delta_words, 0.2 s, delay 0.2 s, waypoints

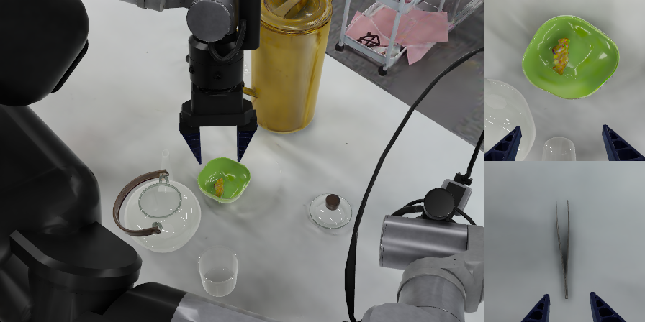R 314 866 513, 30 79 53, 87 0 -50, 34. L -40 831 683, 0 97 -24, 100 2 8, 67. Camera 946, 0 78 63, 100 0 0

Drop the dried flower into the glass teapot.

R right 0 tipaway 0 open 1 L right 7 away 3 tipaway 4 cw 1 tipright 1 close 1
